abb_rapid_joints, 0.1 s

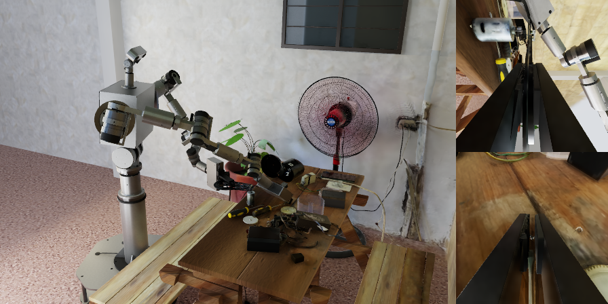R joints -8 86 -32 -17 1 -19 121, 706 -115 18, 53 53 -66, 71 -71 0, 6. L joints 41 98 -19 -67 -111 -41 -22, 434 -114 95, 67 -74 0, 0 0 100, 6. Camera 617 -1835 875, -10 93 -34, 99 11 0
T_ROB_R: MoveAbsJ [-8.0,86.0,-32.2,-16.9,0.8,-19.0,121.2], vmax, fine, tool0;
T_ROB_R: g_MoveTo 6.2;
T_ROB_L: MoveAbsJ [41.2,97.6,-19.4,-67.2,-111.5,-41.3,-21.8], vmax, fine, tool0;
T_ROB_L: g_MoveTo 6.4;

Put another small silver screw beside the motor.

T_ROB_R: g_MoveTo 6.6;
T_ROB_L: g_MoveTo 0.4;
